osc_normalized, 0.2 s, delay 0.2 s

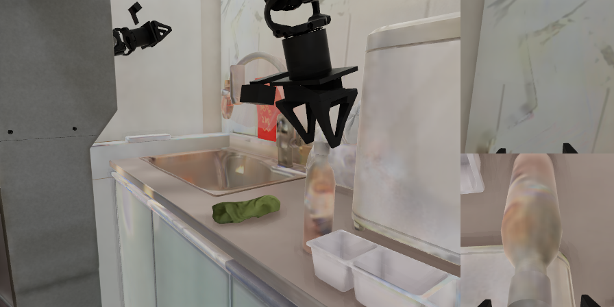R 338 -463 941, 27 -2 -96, 6 100 -1, 46. L 417 347 1220, 93 21 30, 17 -97 16, 30. Camera -10 -785 1002, 51 84 -18, 85 -52 0

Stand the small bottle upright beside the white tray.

[0.008, 0.007, -0.022, -0.003, 0.002, -0.002, 0.60, 0.000, 0.000, 0.000, 0.000, 0.000, 0.000, 0.34]
